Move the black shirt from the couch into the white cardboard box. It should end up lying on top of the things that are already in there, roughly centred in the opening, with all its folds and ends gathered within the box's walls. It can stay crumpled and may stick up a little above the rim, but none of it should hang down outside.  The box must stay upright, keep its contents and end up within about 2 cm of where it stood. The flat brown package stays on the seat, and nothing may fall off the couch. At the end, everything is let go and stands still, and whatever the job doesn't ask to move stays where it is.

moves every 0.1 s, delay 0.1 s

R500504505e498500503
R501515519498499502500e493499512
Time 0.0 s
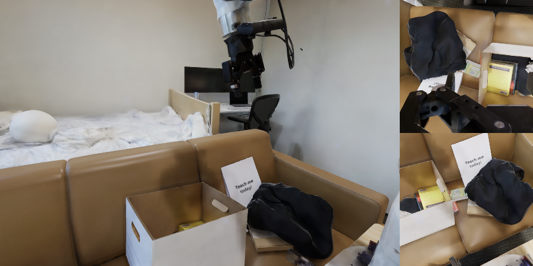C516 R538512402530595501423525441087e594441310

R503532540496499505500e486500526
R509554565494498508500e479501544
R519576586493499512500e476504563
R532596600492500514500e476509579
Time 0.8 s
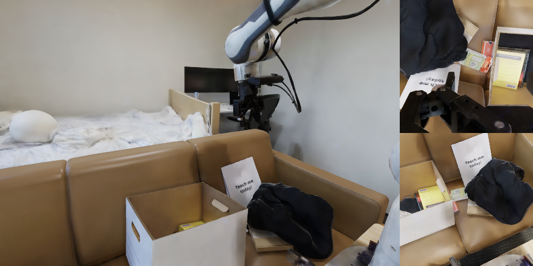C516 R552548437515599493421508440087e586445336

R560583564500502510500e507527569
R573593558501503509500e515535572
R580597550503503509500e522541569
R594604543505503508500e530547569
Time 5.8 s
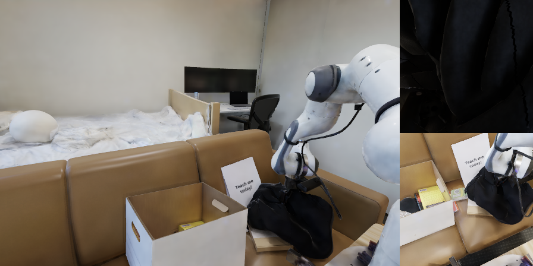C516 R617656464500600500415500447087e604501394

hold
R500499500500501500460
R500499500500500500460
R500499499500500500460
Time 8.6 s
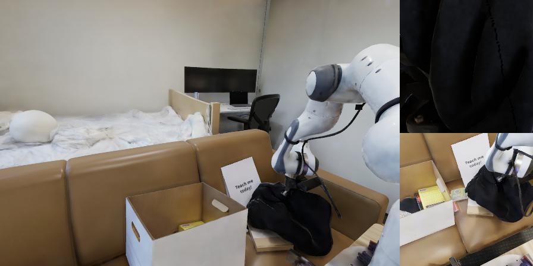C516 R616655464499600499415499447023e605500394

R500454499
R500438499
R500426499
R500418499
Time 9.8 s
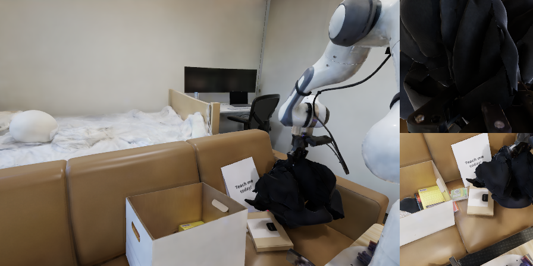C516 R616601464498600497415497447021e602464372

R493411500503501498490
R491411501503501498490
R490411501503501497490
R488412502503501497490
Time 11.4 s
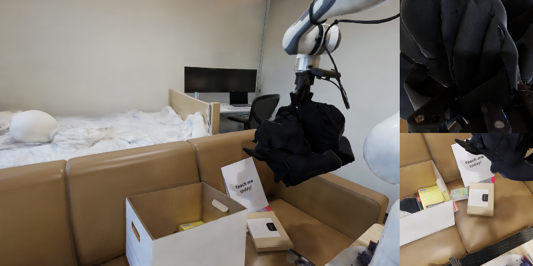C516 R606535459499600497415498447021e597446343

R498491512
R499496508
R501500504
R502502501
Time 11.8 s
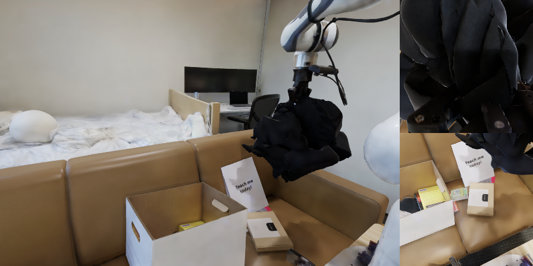C516 R606532462500600500415500447021e597446343

R502502499
R501500498
R501499498
R501498498
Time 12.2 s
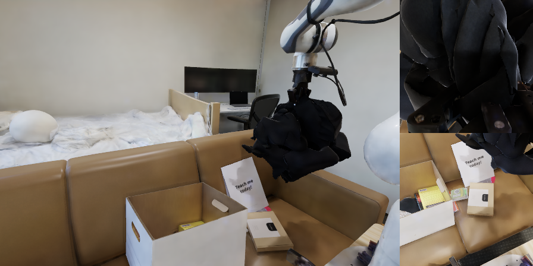C516 R606532463500600500415500448021e597446344

R501499498
R500499498
R500499498
R499499498
R499499498
R485496495
R471494491501500501490
R471494491
R463494488
R459495485502500501490
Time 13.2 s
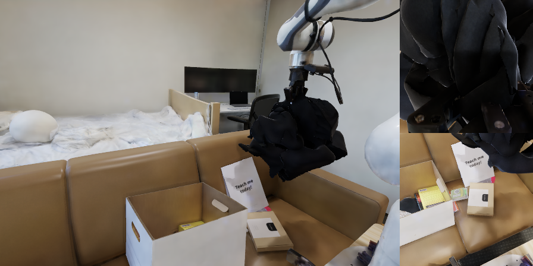C516 R600531462500600500415500447021e596446343

R456495483502501502490
R452495481503501502490
R451495481503501503490
R451496481504501503490
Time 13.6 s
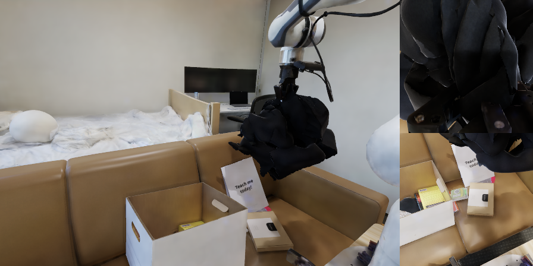C516 R588528459500600501415501447021e594445339

R465499486503501503490
R464500487504502503490
R462500487504502504490
R455500486505502504490
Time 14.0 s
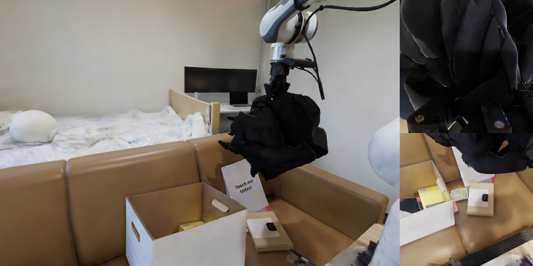C516 R577526454500600502415501447021e592443334

R450500485506502505490
R448500484506501505490
R449500482506501505490
R464501487505502504490
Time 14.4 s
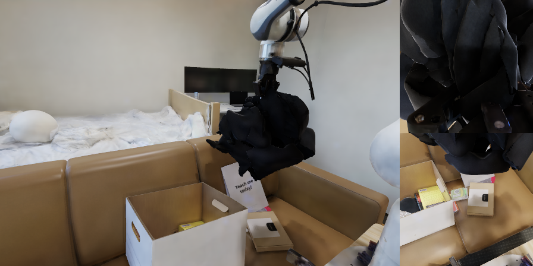C516 R563525450498600505415501447021e591443330

R465502487505502504490
R464502487505502504490
R457502485505502505490
R452503482505502505490
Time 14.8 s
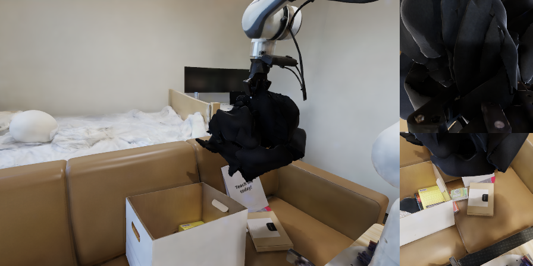C516 R553525446497600508415501448021e590442327

R450503480505502505490
R451503480505502505490
R466503486505501504490
R467504486505501504490
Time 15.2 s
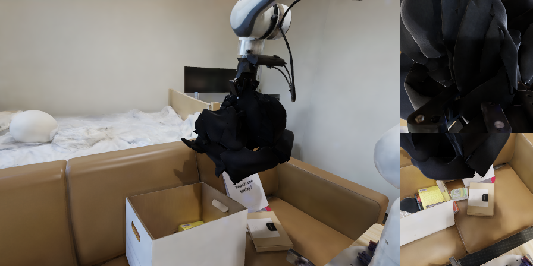C516 R539525441495599510415501448021e588442324

R465504486505502505490
R459504483505502505490
R454504480505502505490
R452504479504502505490
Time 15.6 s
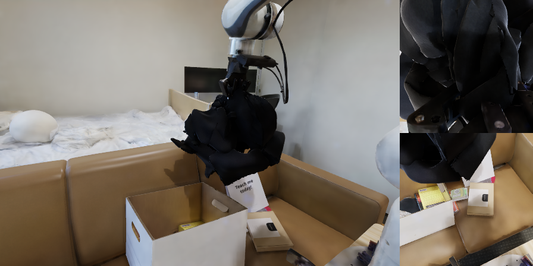C516 R528525436494599513414502448021e587442322

R452504479504502505490
R453504480504502504490
R454505481504502504490
R454506483504501504490
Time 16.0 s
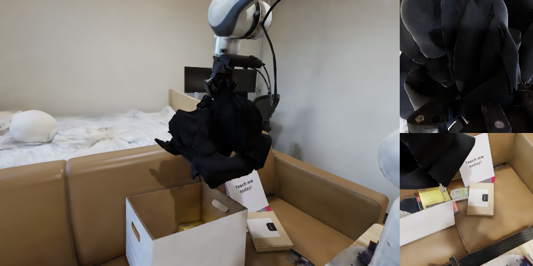C516 R514525429492598515414501449021e586442320

R455510485504501503490
R456515487504501503490
R456519488503501502490
R459528490503501502490
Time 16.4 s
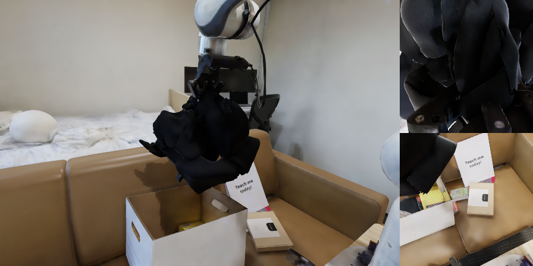C516 R501527422491598517414501449021e584442320

R462535492502501502490
R465540494502501502490
R473546498
R481550500
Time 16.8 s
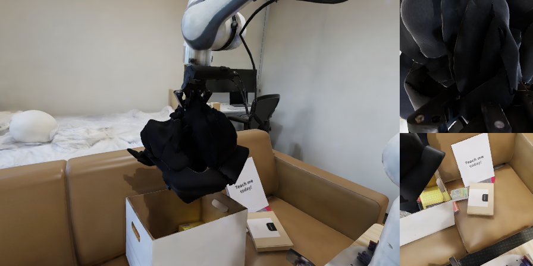C516 R491535418491598519413502450021e581443325

R487547502501500503490
R491548502501500503490
R493548502501500503490
R494538501
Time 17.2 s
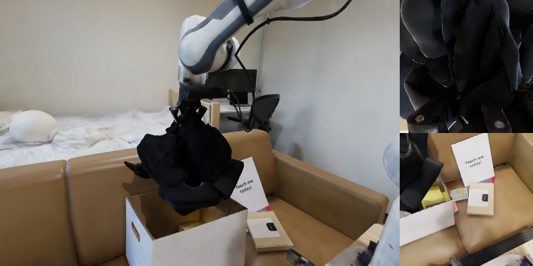C516 R488549418491598518413501450021e578445331

R495540499
R496543498
R496536498502500503490
R498539493
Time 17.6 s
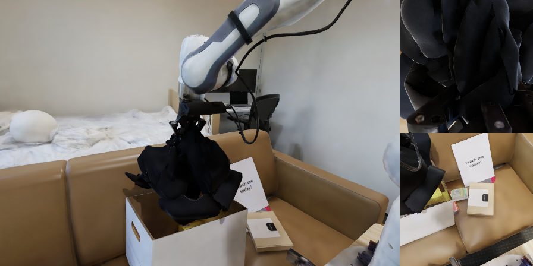C516 R488560418491598518413501450021e576446336

R501541490
R502534490
R505538485
R508541481
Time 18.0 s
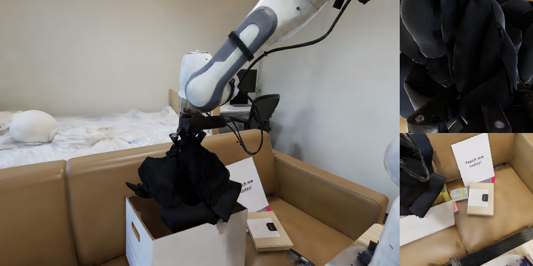C516 R488570416490598519414501450021e575448340

R507536482
R506543481498501501490
R504549482496501501490
R501544484496501501490
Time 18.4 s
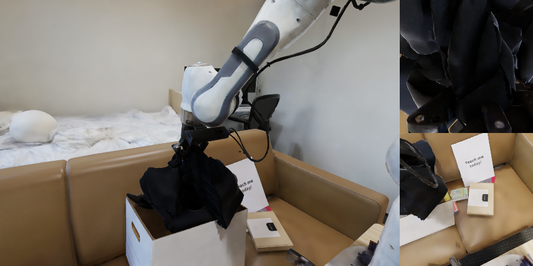C516 R491579414491598520414503449021e573449343

R497547490494501500490
R494549496493501499490
R495545496493501499490
R497553496492501498490
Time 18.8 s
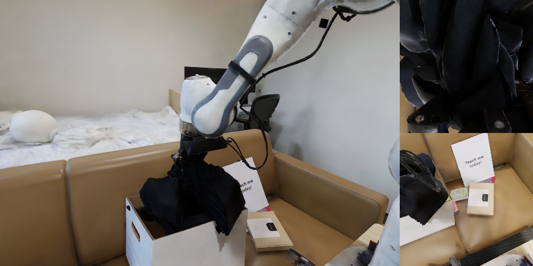C516 R490587413492598517414502449021e570453349

R499557495491501497490
R500557494491501496490
R503549491492501496490
R505545490492501496490
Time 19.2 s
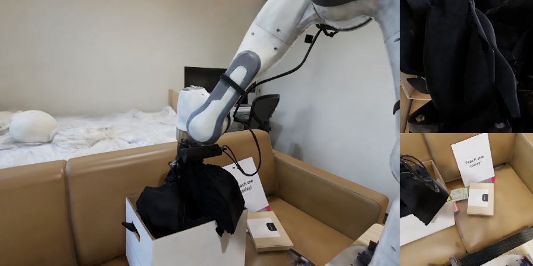C516 R487596416493599513414500449020e566458356

R507541488492501496490
R509538487493501495490
R510536487493500495490
R510534486494500496490
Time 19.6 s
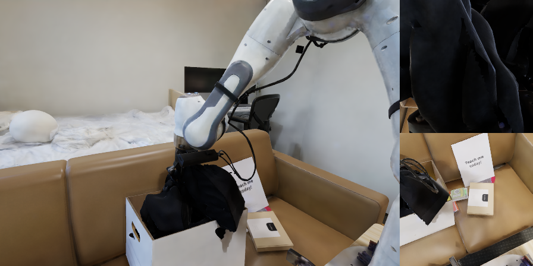C516 R486602417494599510413500450020e564463361

R509533486494500496490
R510532486494500496490
R510532486494500496490
R510531486494500496490
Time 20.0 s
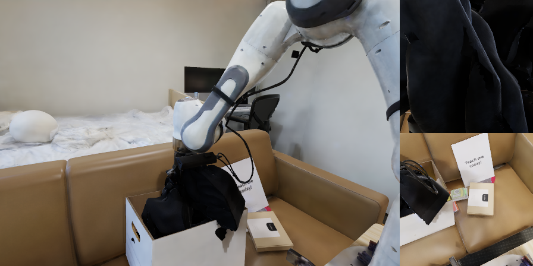C516 R485605417495600508413500450019e562465363

R511528485494499497490
R511526484495499497490
R511524484495499497490
R511523484495499497490
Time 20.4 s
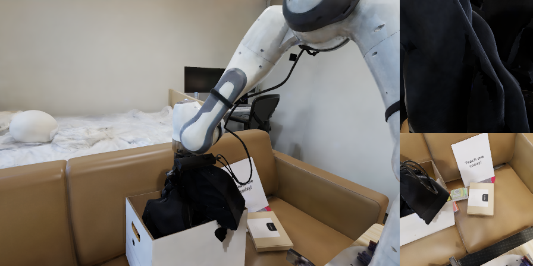C516 R485607418496600507413500451019e562467364

R511522483495499497490
R511522483495499497490
R511521484495499497490
R512519485496499497490
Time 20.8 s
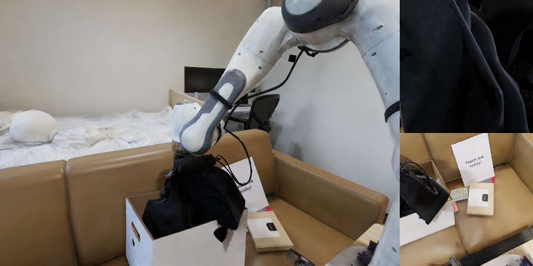C516 R485608417496600507413500451019e561467365

R512518485496499497490
R512517486496499498490
R512517486496499498490
R512517486496500498490
R509506488496500498490
R506496491496500498490
R502485494496500498490
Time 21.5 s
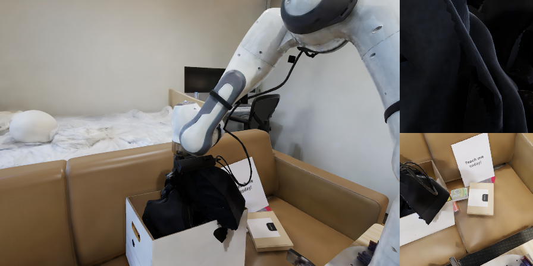C516 R485608417496600506413500450019e561467365

R497474496496500498490
R491467500497500499490
R486462504
R481461508
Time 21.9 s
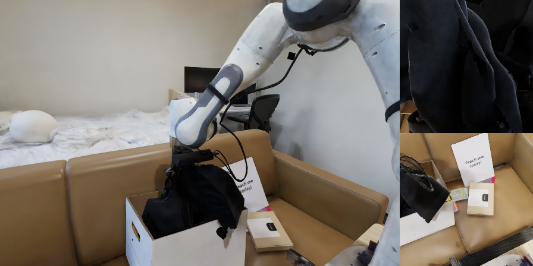C516 R484604418499600505413501451019e561467364

R477461512
R474465513
R471469514
R476478510498499502490
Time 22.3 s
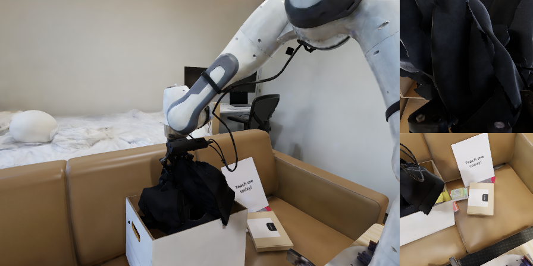C516 R479595423500600505413503451019e561466363

R480486505498499502490
R484492502498498503490
R486494500498498503490
R487494500499498504490
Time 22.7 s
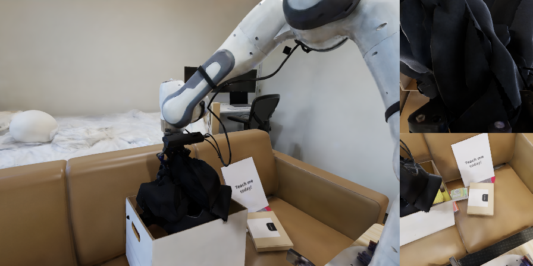C516 R477592424501600504413503451019e561467363

R487493500499498504490
R488493500499498503490
R491494501
R494496501
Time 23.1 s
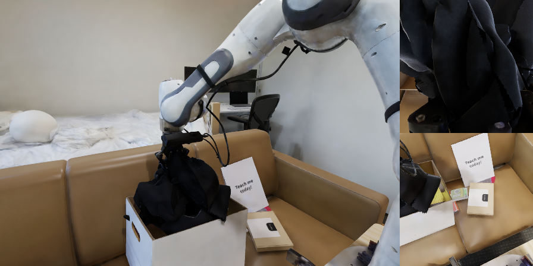C516 R474591424500600503413501450019e560467363

R498499502
hold
hold
hold
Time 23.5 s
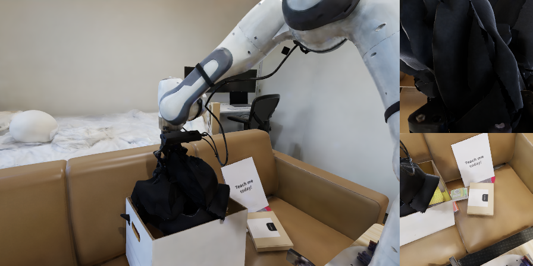C516 R473590424499600503414500450019e560467364

hold
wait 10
R497496505501499500490
R493493511501497500490
R490490516500495500490
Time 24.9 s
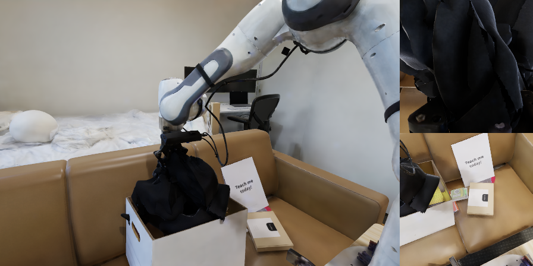C516 R473590425498600503414500450019e560467364

R487488520500492500490
R488495518500492500490
R489503515500492500490
R493513508500494500490
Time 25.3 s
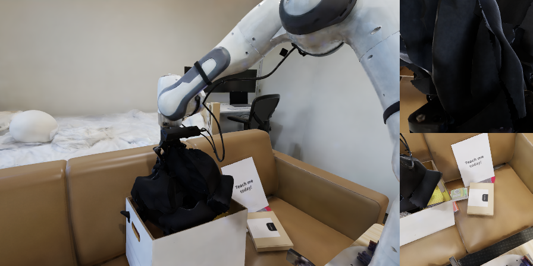C516 R472588429498600503417500445019e560469365

R496520503500496500490
R499524499501497500490
R501525499
R504525497502498501490
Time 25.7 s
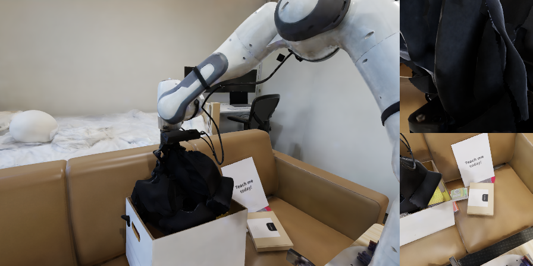C516 R471592429499600501418499443018e559472367

R507525495503498501490
R512525491503499501490
R516526487503499500490
R521530482
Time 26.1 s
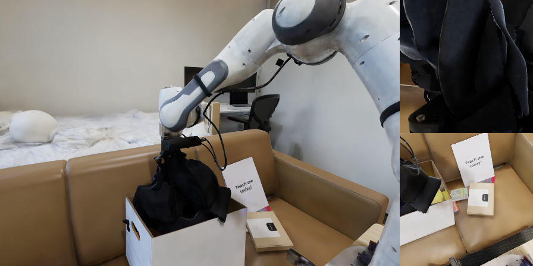C516 R472598428498600500419498442018e559473369

R524531479
R521524484
R522521484
R521517488503501499490
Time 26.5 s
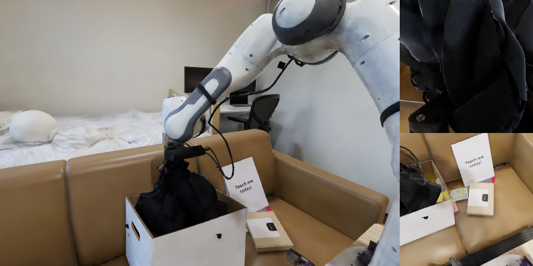C516 R476605423497600500420498441018e559473369

R521515489503501499490
R518510490503501499490
R517508489503502499490
R518507488502502498490
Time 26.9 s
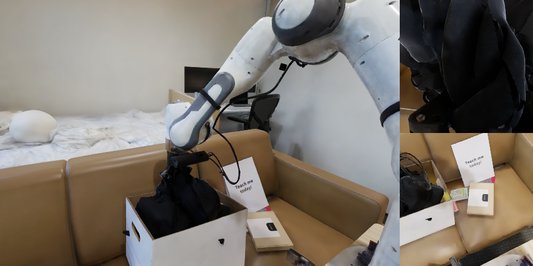C516 R478609421496600501420498440018e559473369

R519508488502502498490
R521509487501502498490
R522510486501502497490
R523510485501502497490
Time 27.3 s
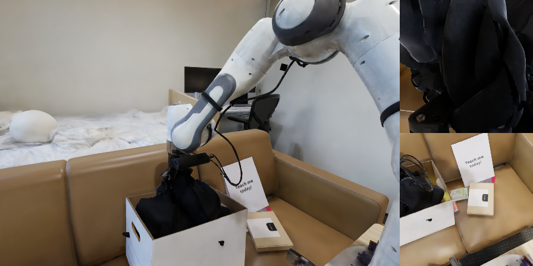C516 R479610421495600502420497440018e559473369

R523510485501503497490
R522510485501503497490
R522509486501503496490
R521508487500502496490
